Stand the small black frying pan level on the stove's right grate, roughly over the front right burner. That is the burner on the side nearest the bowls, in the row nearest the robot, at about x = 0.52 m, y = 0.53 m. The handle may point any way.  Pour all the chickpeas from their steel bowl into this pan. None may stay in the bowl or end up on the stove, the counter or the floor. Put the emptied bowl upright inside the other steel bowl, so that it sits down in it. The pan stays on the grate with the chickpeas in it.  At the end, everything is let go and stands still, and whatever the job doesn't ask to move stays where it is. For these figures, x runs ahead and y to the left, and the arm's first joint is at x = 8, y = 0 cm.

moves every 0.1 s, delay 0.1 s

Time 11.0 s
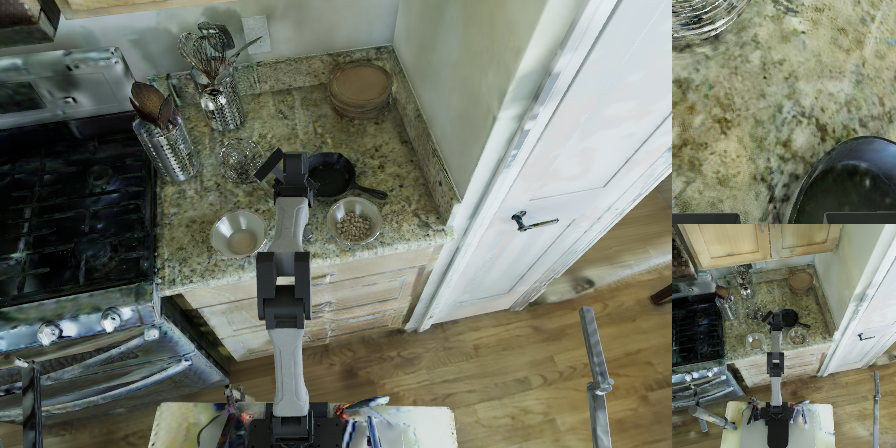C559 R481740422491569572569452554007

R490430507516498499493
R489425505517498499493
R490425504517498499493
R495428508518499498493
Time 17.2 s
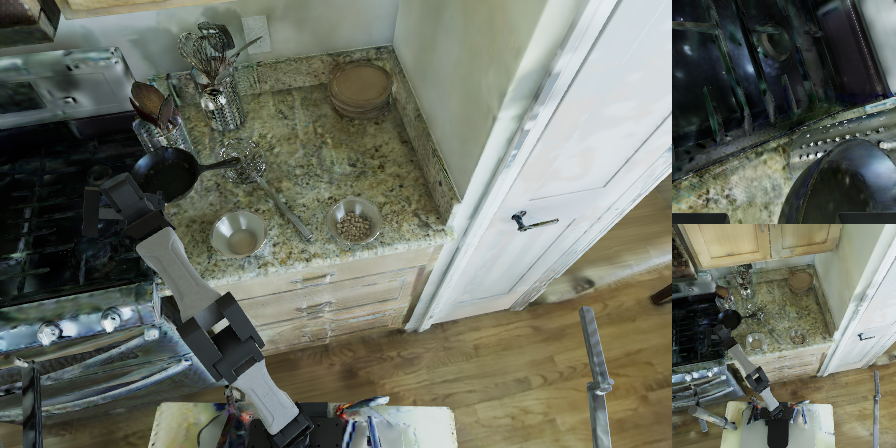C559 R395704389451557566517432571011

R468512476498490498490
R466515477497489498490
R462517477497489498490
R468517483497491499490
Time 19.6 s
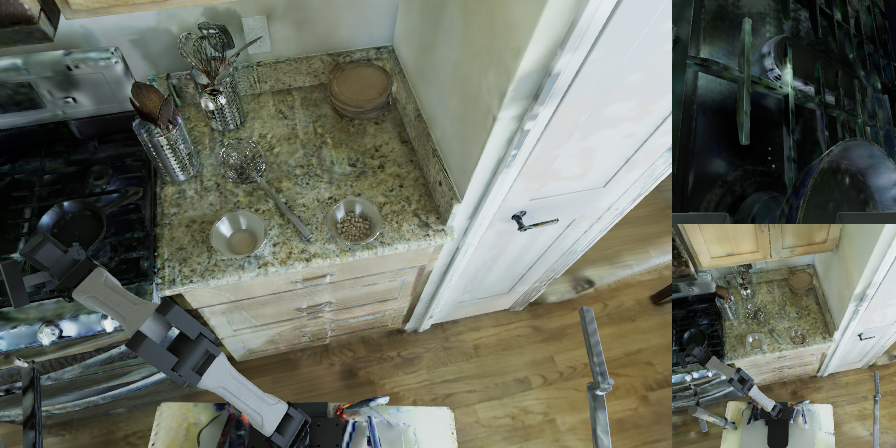C559 R346723364429555543488431571011

R500537492497498496490
R500535492497498497490
R499535492497498497490
R499533492497498497490
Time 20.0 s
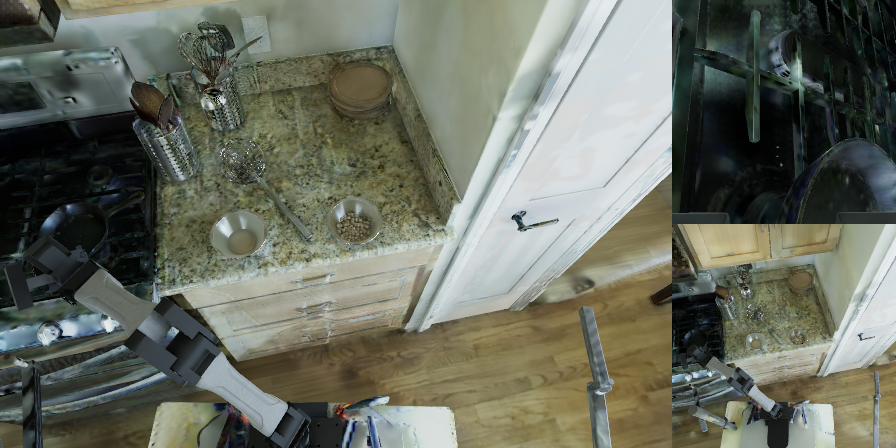C559 R346726364429556542488431571011

R498531493497498498490
R499528493497498498490
R499526492497498498490
R500525492497498497490
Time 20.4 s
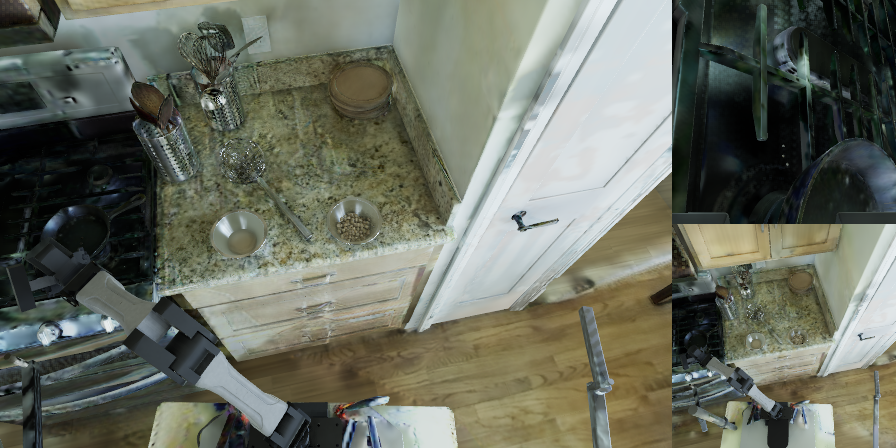C559 R346729365429556542488431571011

R500525492497498497490
R500525492497498497490
R500525492497498497490
R500523492497498497490
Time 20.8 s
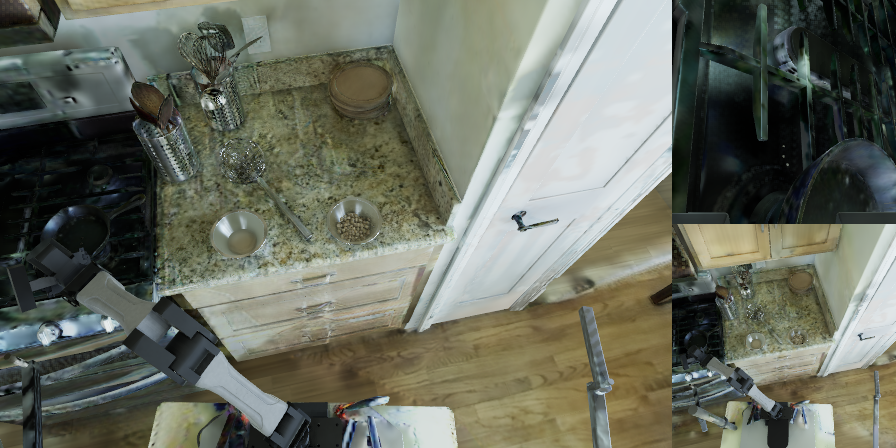C559 R346730364429556542488431571011

R499518493498498498490
R499512495
R500511495
R502511495497499498490
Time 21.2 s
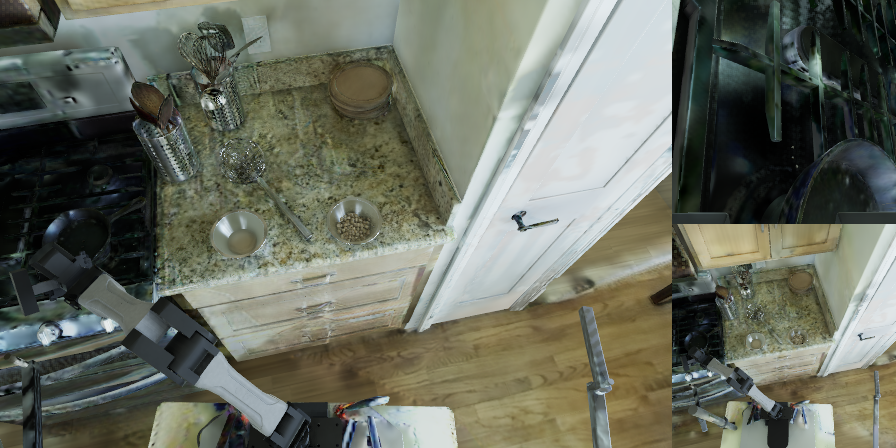C559 R345732364428556542487431571011

R502511495497499497490
R502511495497500497490
R503511495497500497490
R503511496497500497490
R503511496497500497490
R503510496497500497490
R503510496497500497490
R503510496497500497490
R503510496497500497490
R503510497497500497490
R503509497497500498490
R503509497498500498490
R503509497498500498490
R503509497498500498490
R503509497498500498490
R503509497498500498490
R503508497498500498490
R503508497498500498490
R503508497498500498490
R503508497498500498490
R503508497498500498490
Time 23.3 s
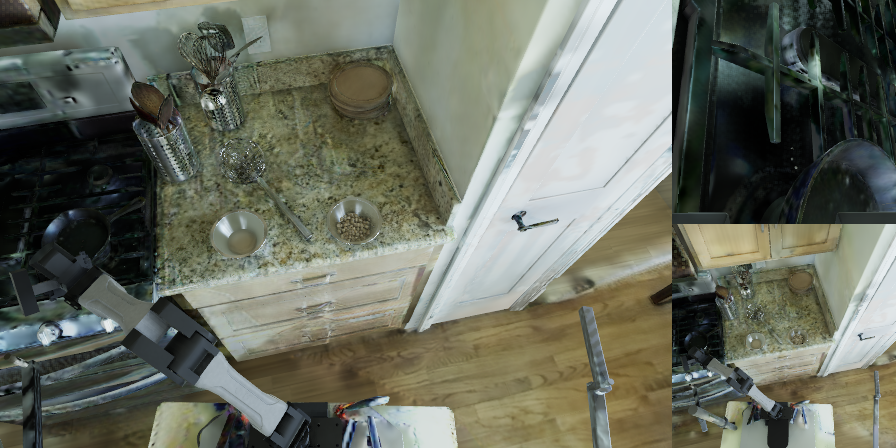C559 R345732364428556542487430571011

R503507497498500498514
R503507497498500497507
R503504496498500497519
R506503495496501497507
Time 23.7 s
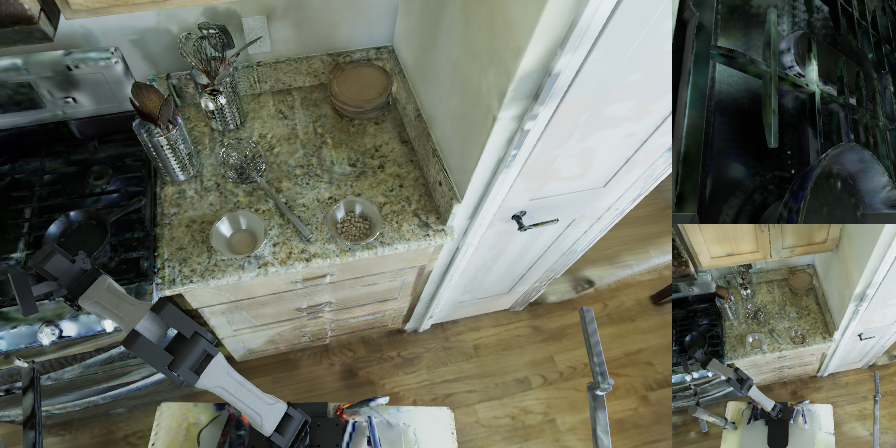C559 R344731363427555542487429570022

R506498497496501497519
R508497495495502497511
R509494493495502497511
R510492491495502496500
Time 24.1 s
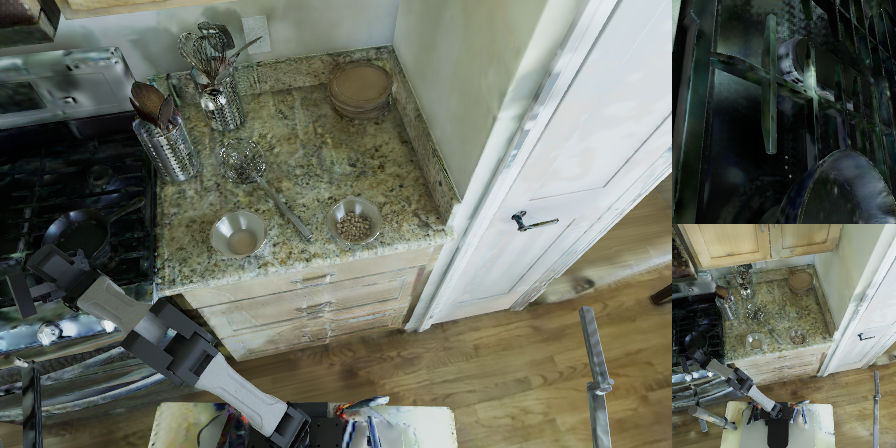C559 R343730363427553542487428568040

R511482488495502496500
R512471487495502497500
R516452487495503497500
R519433490497505499500
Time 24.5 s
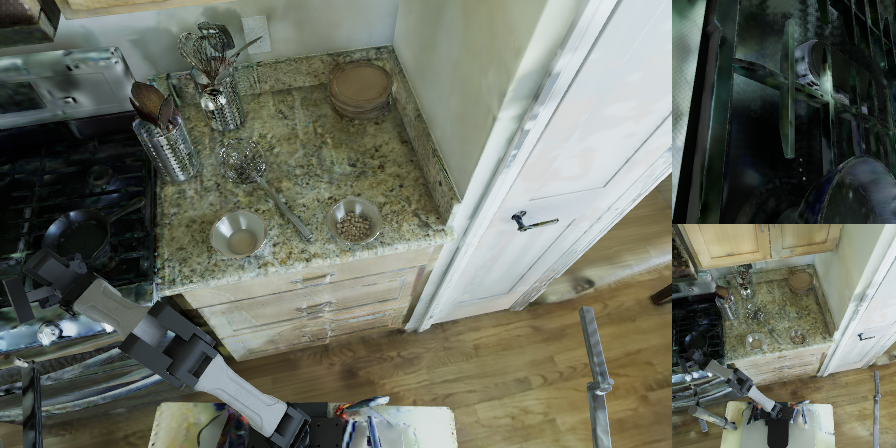C559 R344732360429558540483431570042

R517432496499505502500
R528434502501508505500
R539441508502512507500
R550448513502516506500
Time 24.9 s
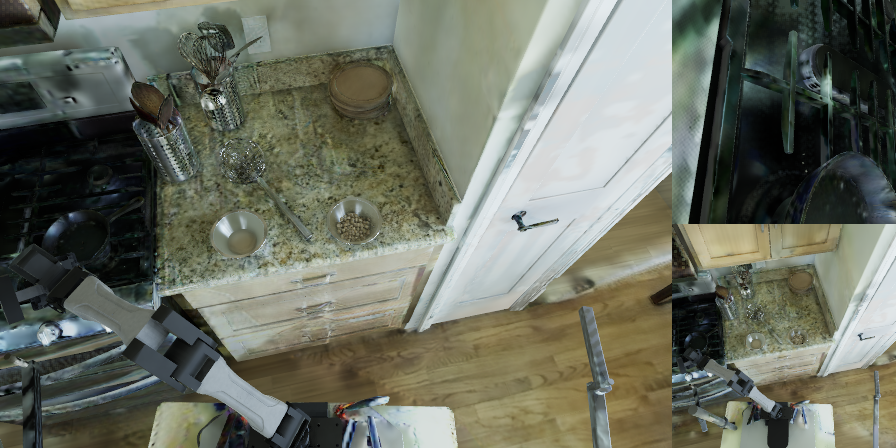C559 R347723356431562538481434573043

R555456517502518506500
R557460523502520506500
R559463526503520506500
R543463523504517507500
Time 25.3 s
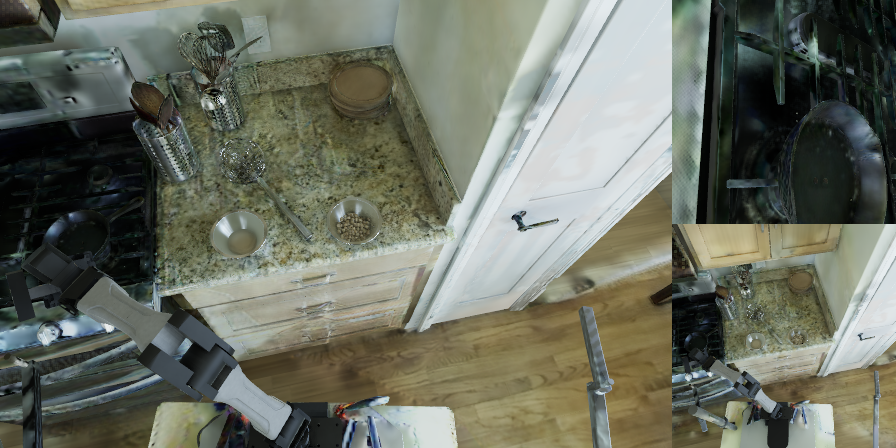C559 R360719355436563544487435575043

R542461521505516508500
R542460520505517509500
R550460520505518509500
R539458522506516510500
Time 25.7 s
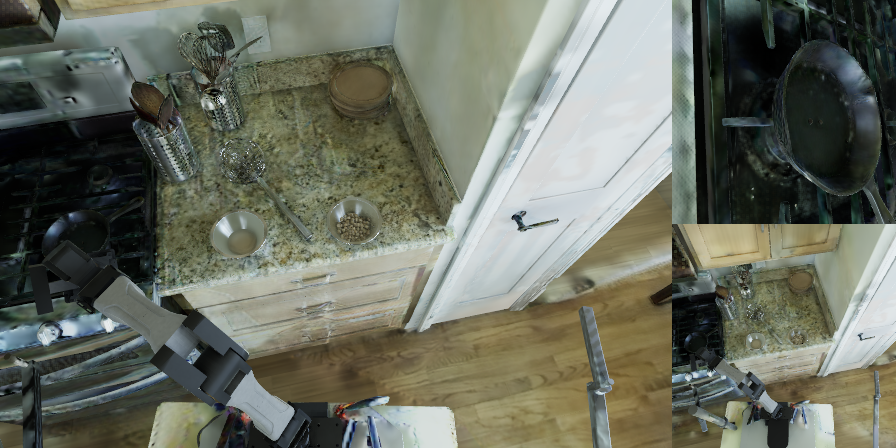C559 R372719357443565549494436577043

R541457523507516510500
R542459522507517510500
R550463520507518509500
R539462520507516509500
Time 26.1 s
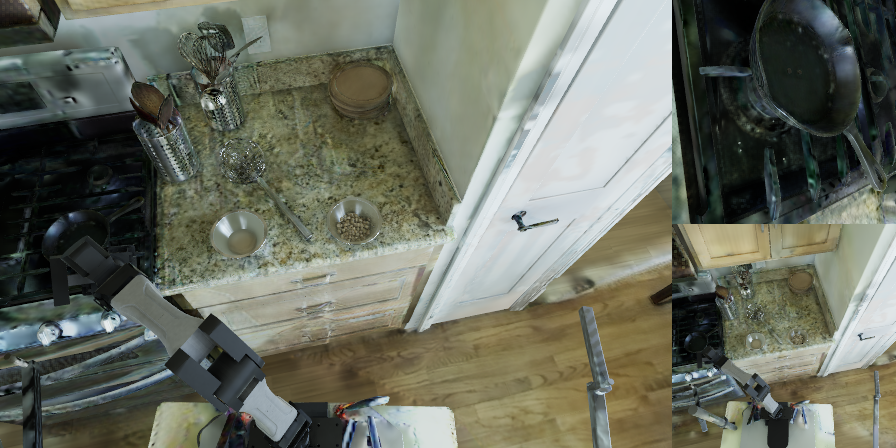C559 R384717360448565556502436577043

R540461520507516510500
R541462520507516510500
R551465519507518509500
R541465519507516509500
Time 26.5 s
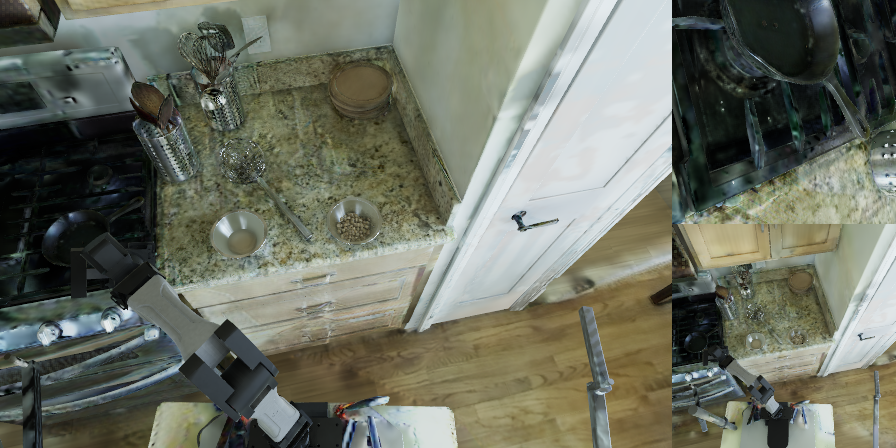C559 R395716362454564561510435576043

R541465518508516509500
R542467517508516508500
R550469516507517508500
R541468517507516508500
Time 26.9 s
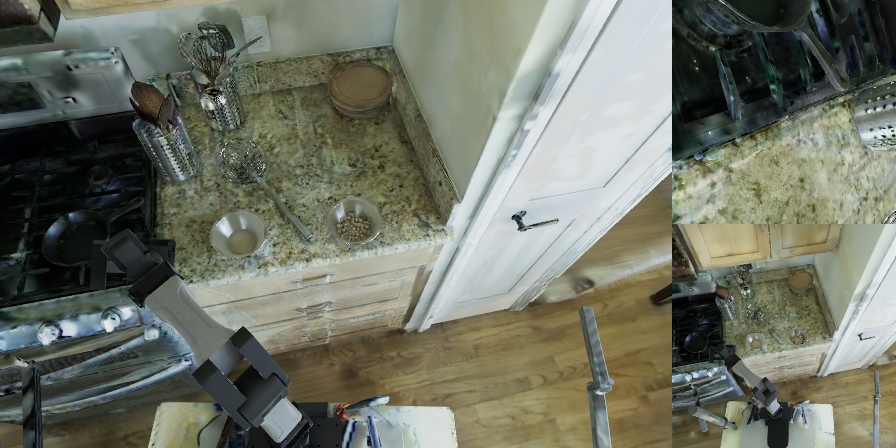C559 R406715364460564566518435574043

R542467516508516508500
R544470514508516507500
R551472514507517507500
R542471514507515507500
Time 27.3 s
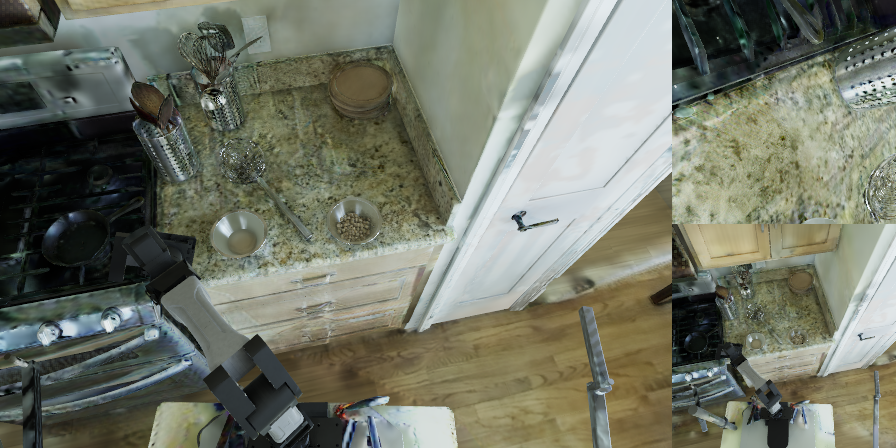C559 R418715366467563570526435571043

R543470515508515507500
R544473512508515506500
R551475512507517506500
R542473512508515506500
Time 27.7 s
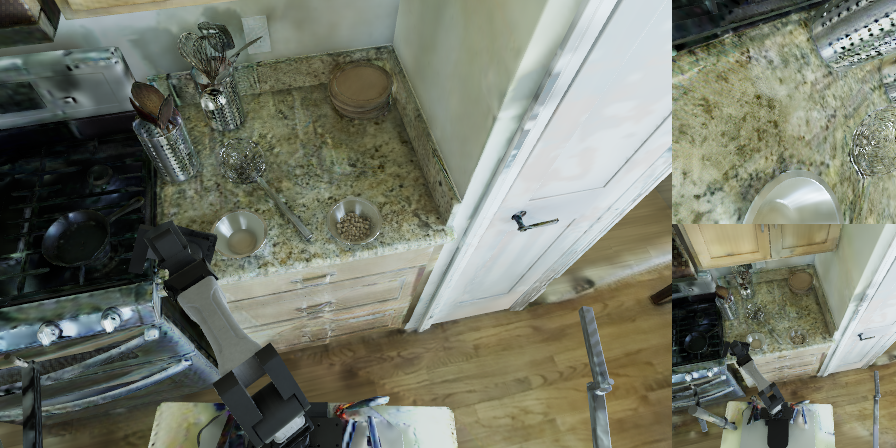C559 R429714368474563573534435568043

R542473512508515506500
R544475511508515506500
R551476511508517506500
R542475511509515506500
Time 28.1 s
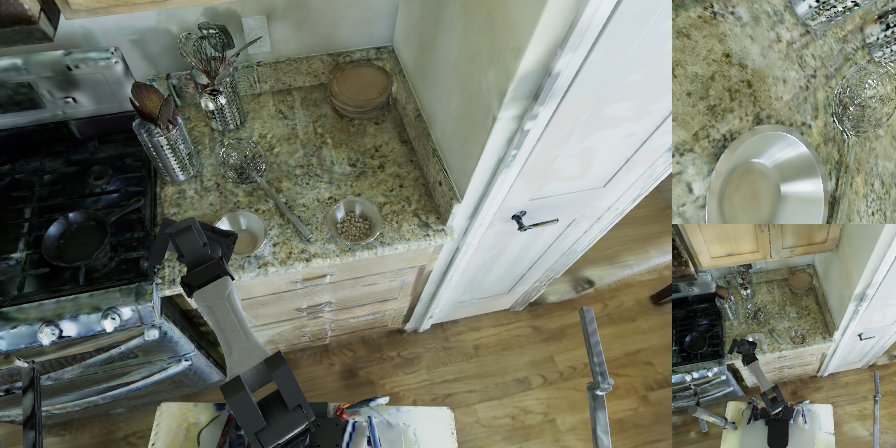C559 R441715370482563576541435564043

R541474511509514506500
R542474511510514505500
R548475512510515505500
R540474511510513505500
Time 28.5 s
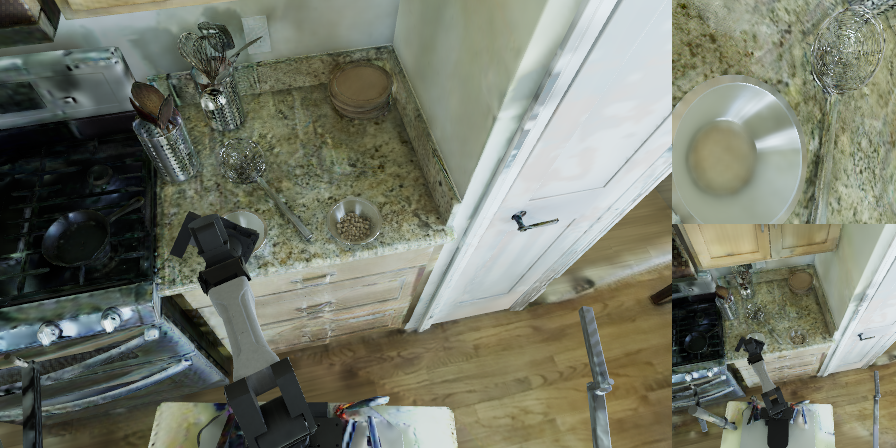C559 R453716371491563577548435559043

R539474510510513505500
R540474511510513505500
R548476511510514505500
R540475510510512504500
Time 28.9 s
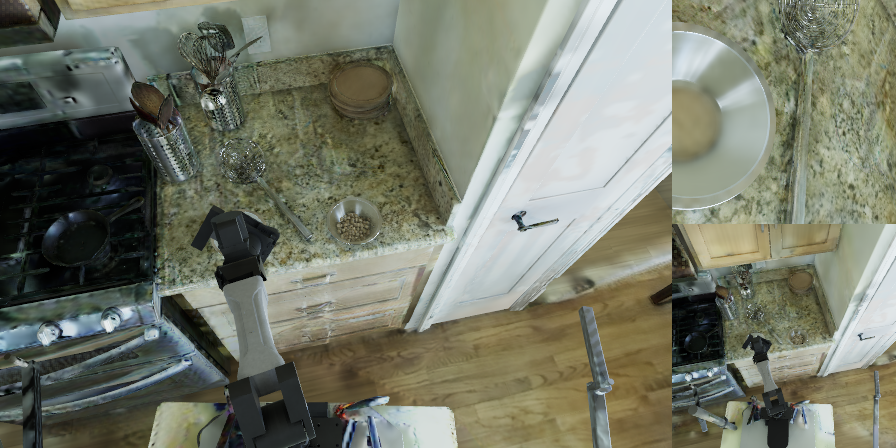C559 R465717373500563578554435553043

R538476509510511504500
R536476509511510504500
R538476510511510504500
R536476510510510503500
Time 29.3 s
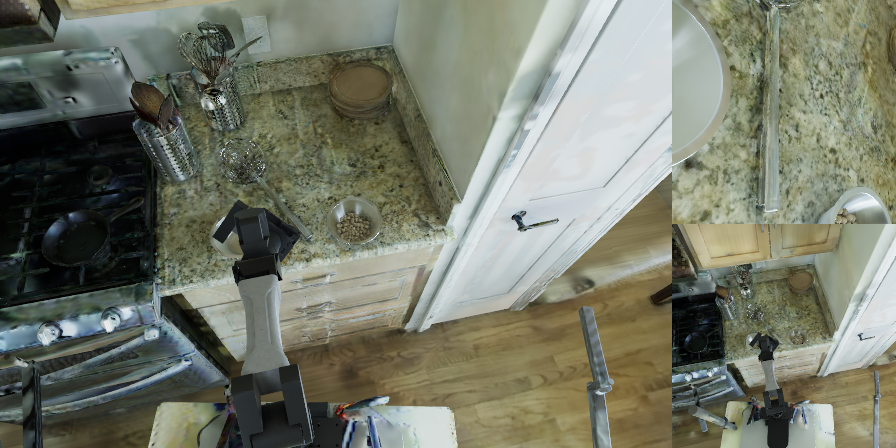C559 R476718374508562578560435546043

R529475510510508502500
R522476510510506502500
R521477510510506502500
R521478510509506502500
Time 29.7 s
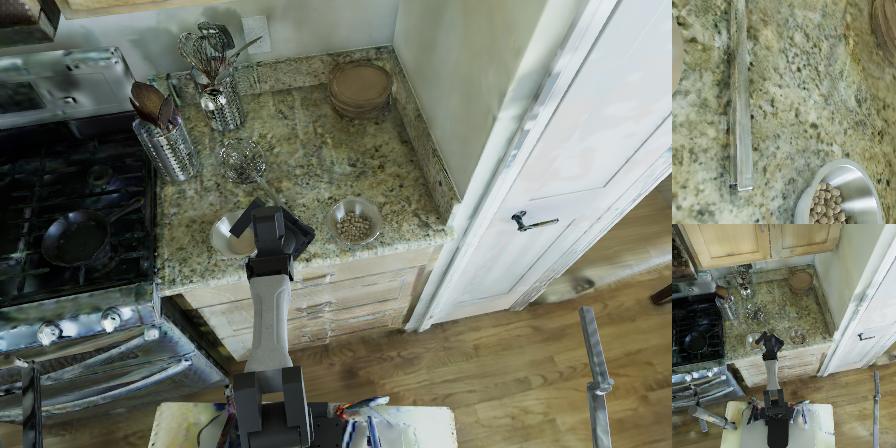C559 R484718374513562578564435541043

R519479509509505502500
R517480509508504501500
R516481510508504501500
R517482509508504501500
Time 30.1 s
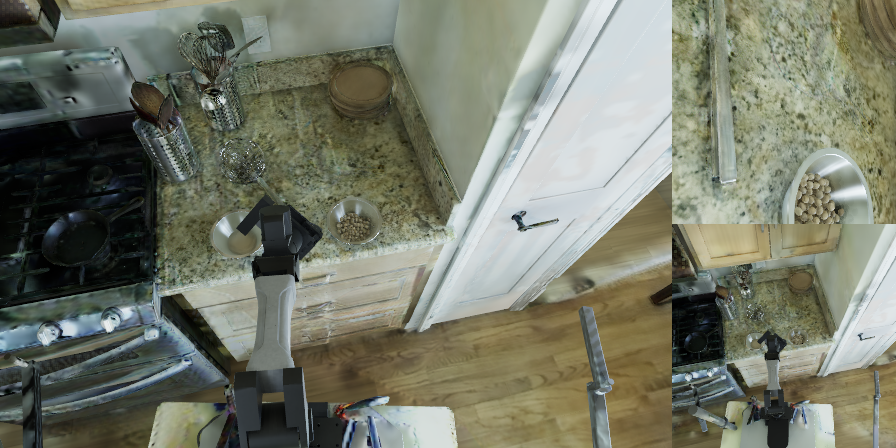C559 R488717374516561578566435538043

R517482510508504501500
R514483509507504501500
R511483509507503501500
R509484509507502501500
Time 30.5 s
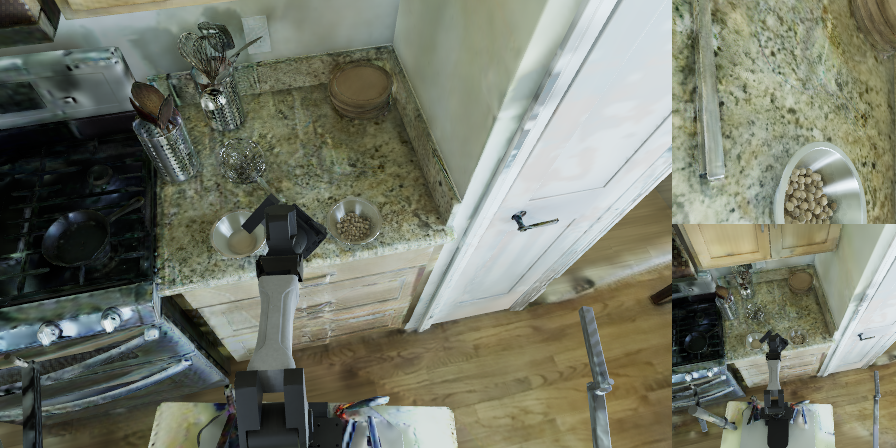C559 R490717375517560578567434536043

R509484509507502501500
R509484508506502500500
R509484508506502500500
R507485507506502500500
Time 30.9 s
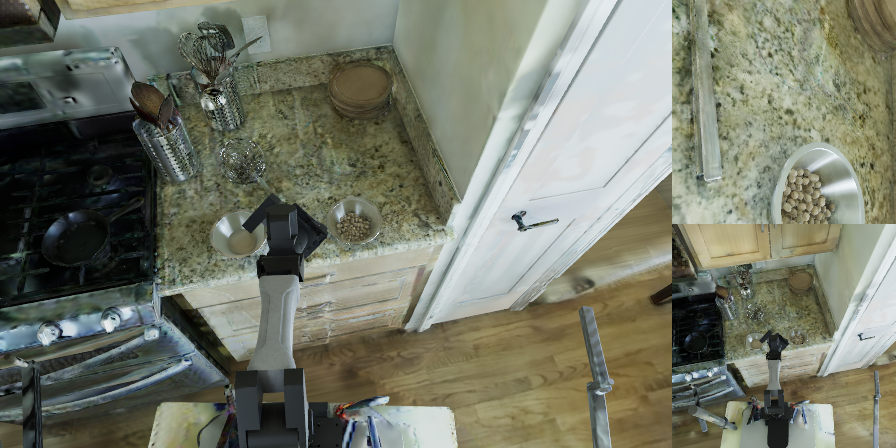C559 R491716375517559579567434535043

R504486507505501500500
R501488506504500500500
R500490504
R500491503
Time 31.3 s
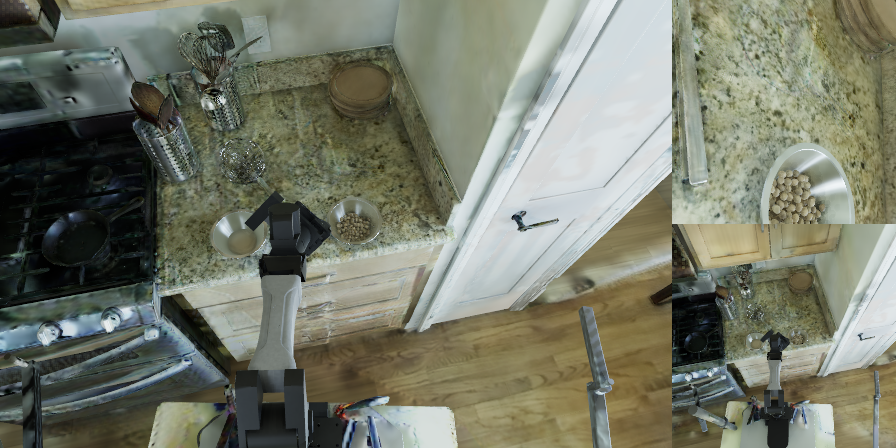C559 R492715376518557580567433532043

R500494502
R500497501
hold
hold
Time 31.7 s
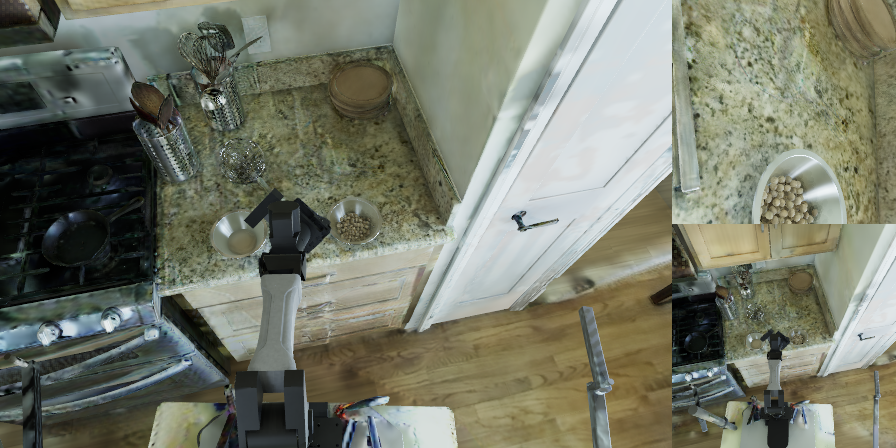C559 R492713377518555581567433531043

hold
R501503502
R502505506
R505513516
R507520526
R507529526
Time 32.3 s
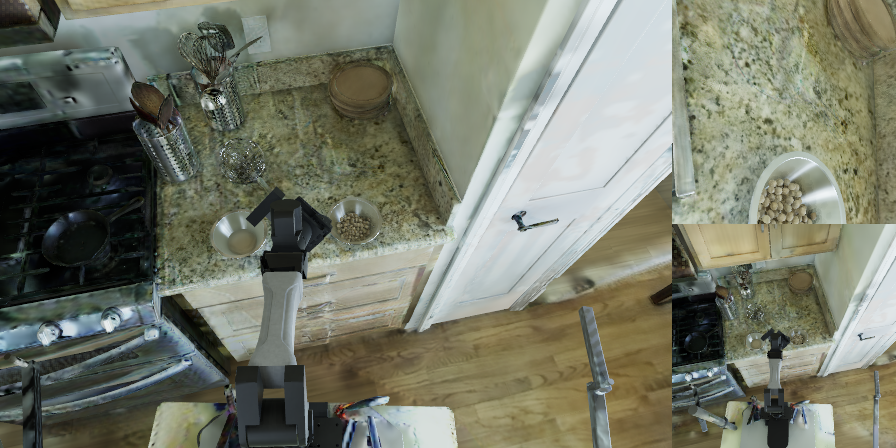C559 R493714379518555581567433530043

R505532522
R502521514
R500521507
R500526501
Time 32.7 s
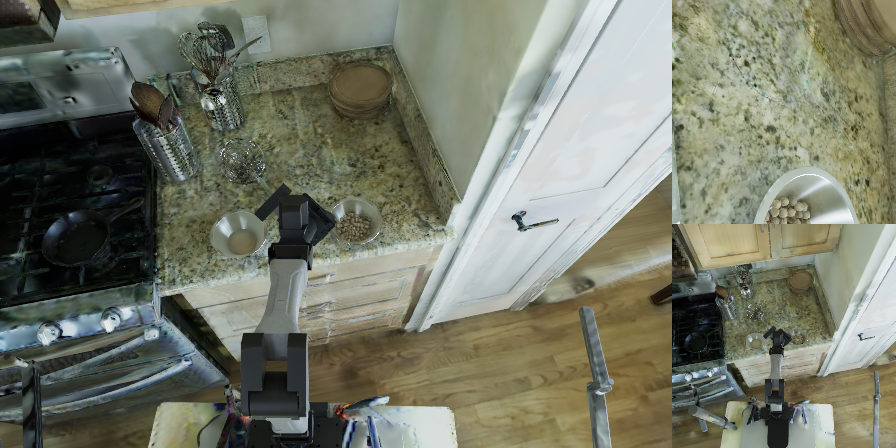C559 R495721386518555582567433530043

R500528498
R502533496496500500500
R504531496496500500500
R504528496496500500500
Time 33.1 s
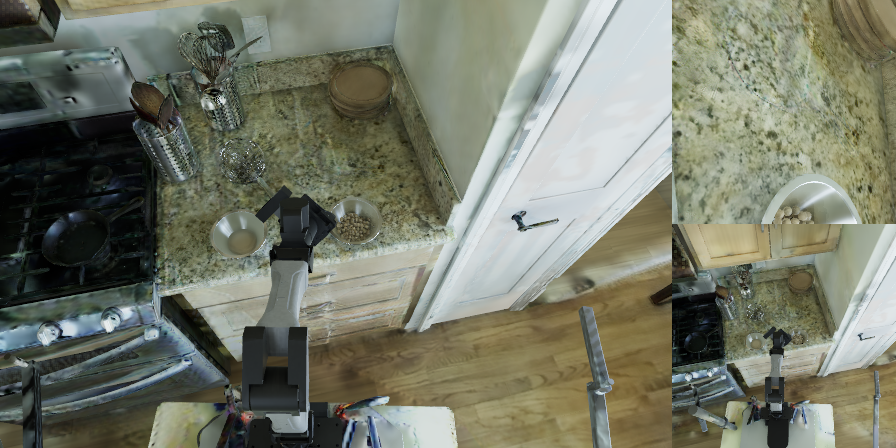C559 R495724388518553583567432529043

R505527496496500500493
R504526496496500500493
R504527495496500500500
R503526494495500500500
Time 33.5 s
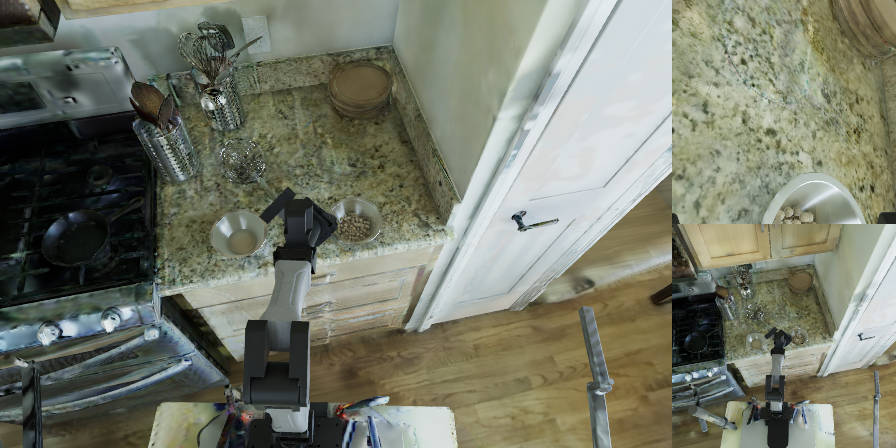C559 R497726389519552584567431528034

R503529492494500500492
R503528492494500500492
R502525492495500500500
R502521493496500500500
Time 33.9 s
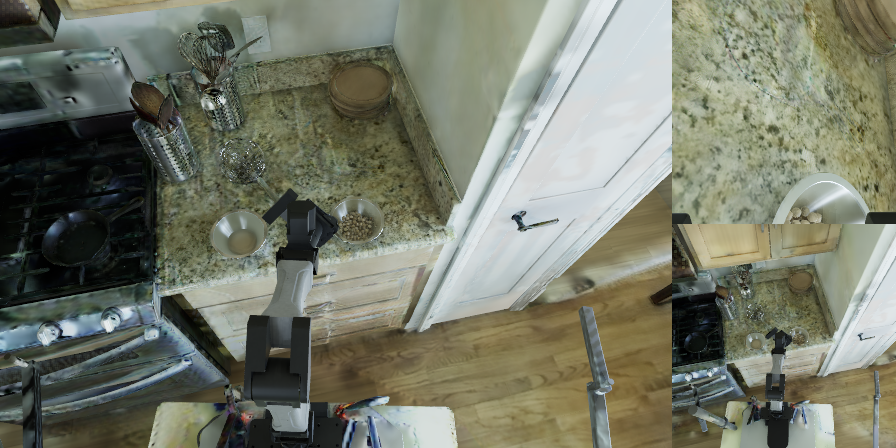C559 R498728389519552583567432528028

R500520492496500500500
R499520492495500501500
R499521491495500501500
R499521491495500501500
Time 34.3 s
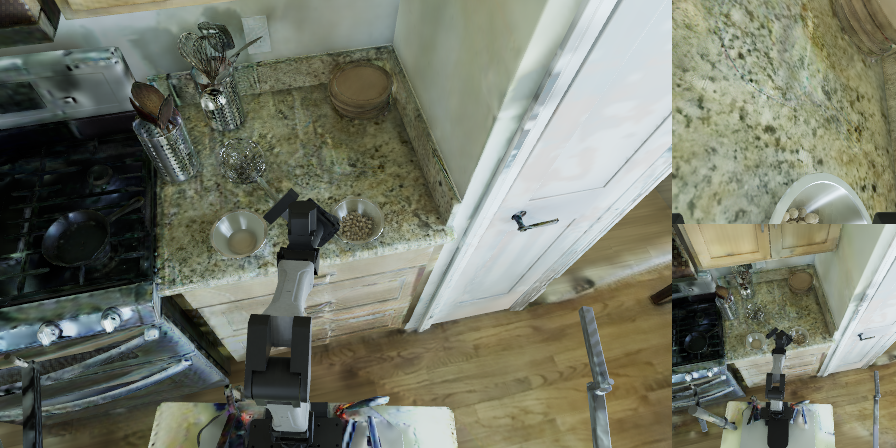C559 R499728390519552583567431528029

R499519492495500500500
R500513495496500500500
R500504498
hold
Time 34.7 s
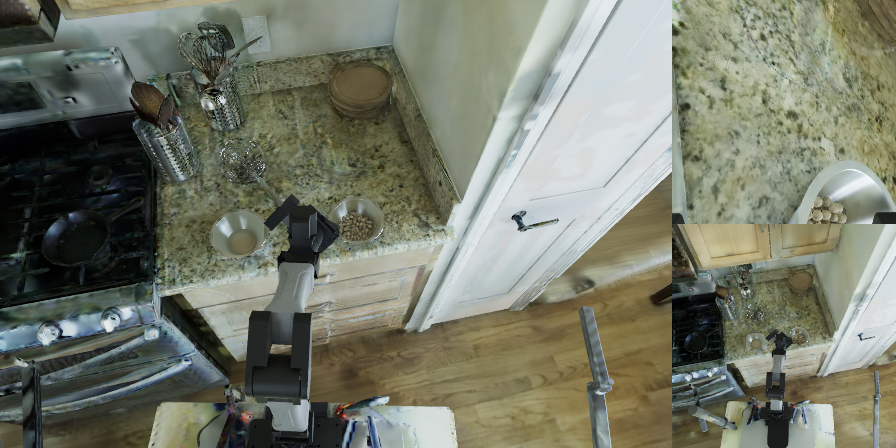C559 R499734388518556581567433531029

hold
hold
R500499499500500500471
R500499499500500500471
R500499499500500500484
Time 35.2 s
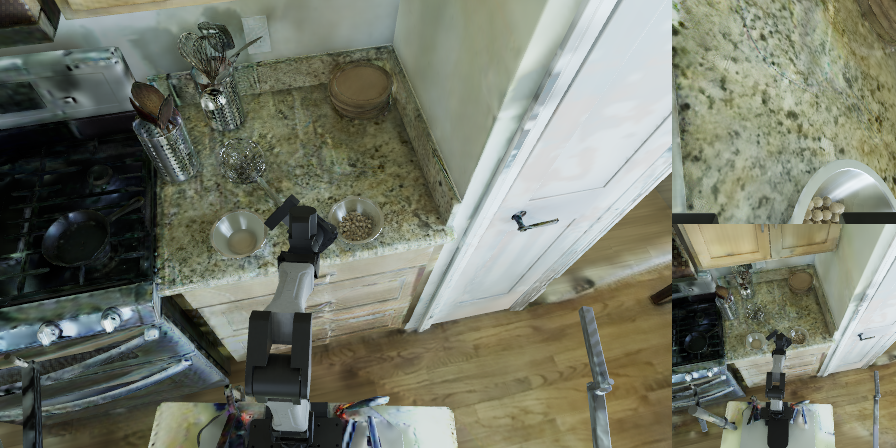C559 R499733388518555581567433531010

R500500498500500500495
R500500498500500500495
R500500498500500500495
R500497498
R500493498
R500484498
R500475498
R499463498
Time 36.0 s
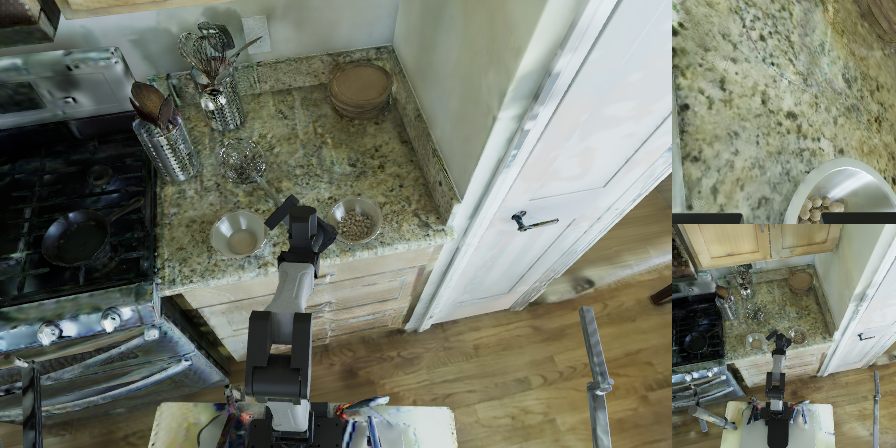C559 R499733388518556581567433531005

R498451500
R495442502
R492438502504500500495
R489439502505501500495
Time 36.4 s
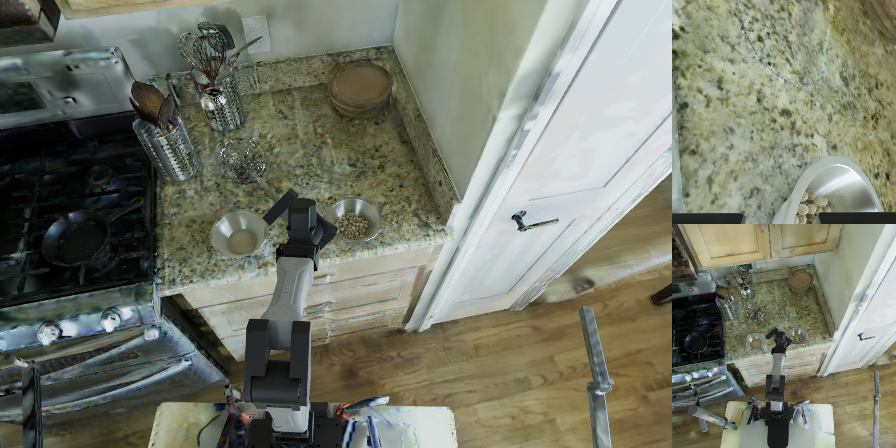C559 R498727386518560578568435535005

R485441503507501500495
R487451503507501500495
R493460502507502500495
R500466502507503499495
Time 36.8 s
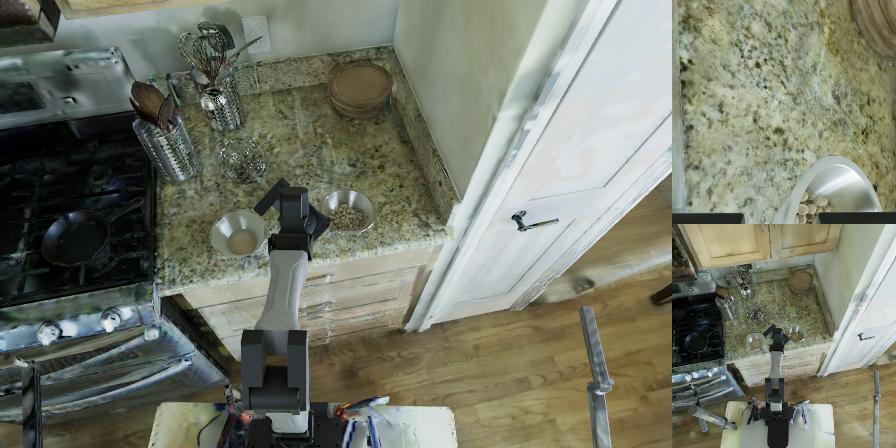C559 R494719386515561577567436538005

R503467503508504499495
R503465505510504499495
R503463506511504499495
R502465506510503499495
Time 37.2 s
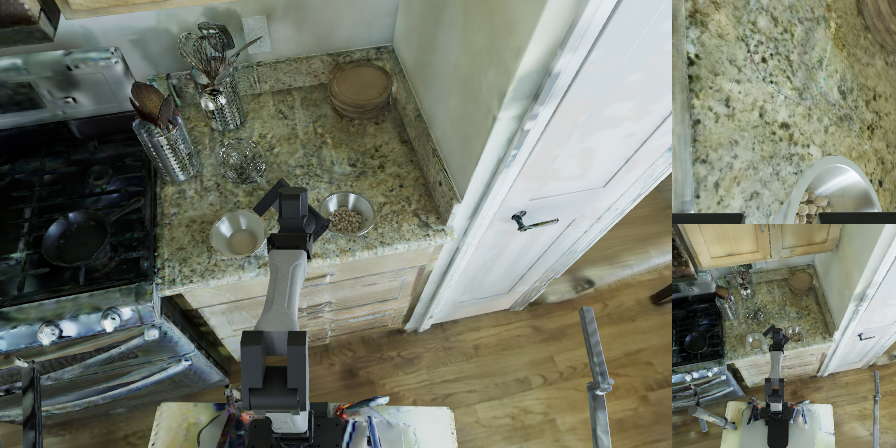C559 R494719385516563576568437538005

R501472506508502499495
R500485504505501499495
R499499502
R499506502
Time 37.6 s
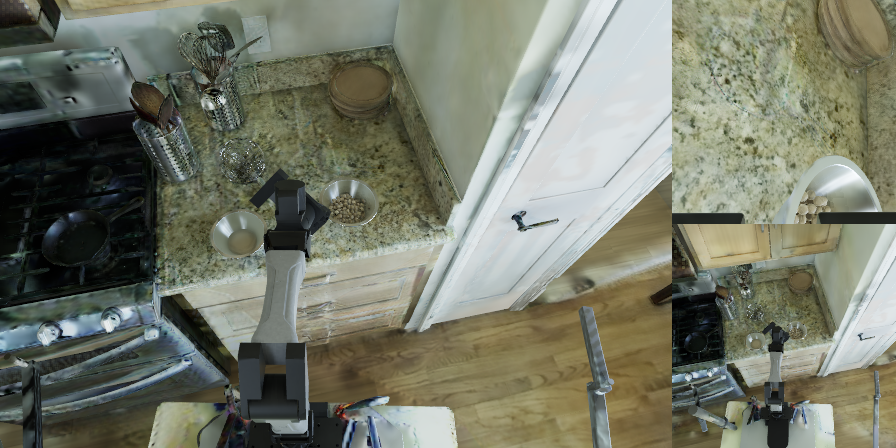C559 R495710387518556581568433530005

R499507502
R500507502
R500507502
R500507501
R499507501
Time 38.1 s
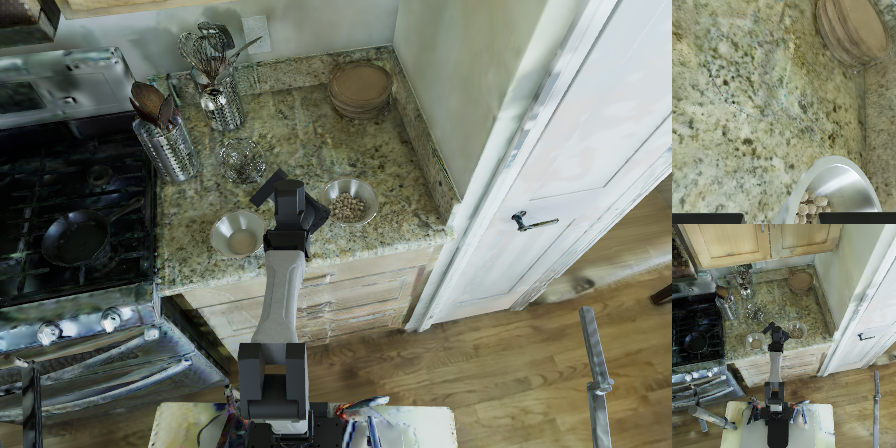C559 R495709387519555582568433530005

R500508500
R500509499
R500508499
R499507500
